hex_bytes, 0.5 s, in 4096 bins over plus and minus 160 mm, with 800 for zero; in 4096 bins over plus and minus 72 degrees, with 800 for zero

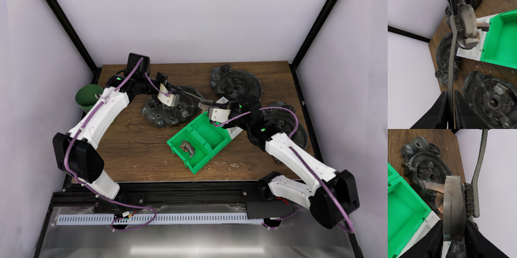R 73 690 449, -61 44 66, 16 -75 64, 22. L -72 639 498, 79 55 28, -32 75 -58, 6. Camera 916, -2 89 46, 100 2 0

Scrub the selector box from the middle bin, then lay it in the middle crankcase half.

81F81B7ED813810815FFF7536B16A78767EE7EEFFF
